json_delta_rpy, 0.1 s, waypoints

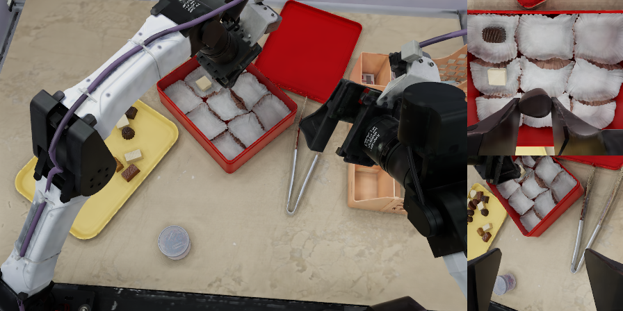R 282 -177 263, 76 34 -56, 8 -90 -43, 87. L 459 -2 115, 34 -29 -89, -70 -71 -3, 33. Camera -3 -43 808, 38 2 -92, 7 -100 1

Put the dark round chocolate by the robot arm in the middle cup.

{"right": {"position": {"x": 0.1, "y": 0.0, "z": 0.2}}, "left": {"position": {"x": 0.5, "y": -3.6, "z": -8.4}, "rotation": {"roll": 0.0, "pitch": 0.0, "yaw": 0.4}, "grip": 0.03}}
